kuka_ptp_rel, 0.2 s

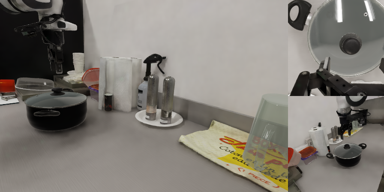R joints 14 9 3 -125 -4 134 28, 532 158 216, 0 -1 -100, 12 99 -1, 83. Camera 264 -620 329, 68 68 -25, 72 -70 5

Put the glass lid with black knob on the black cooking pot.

PTP_REL {A1 0.02, A2 -0.10, A3 -0.09, A4 -0.11, A5 0.25, A6 0.16, A7 -0.19}
GRIP(83.6)
